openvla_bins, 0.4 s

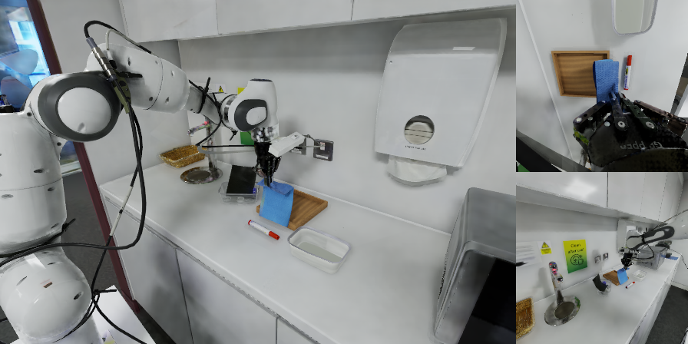R 37 36 903, 9 88 48, -68 40 -61, 9. Camera 569, -2 -91 -41

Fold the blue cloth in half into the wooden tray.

158 128 162 128 128 128 0
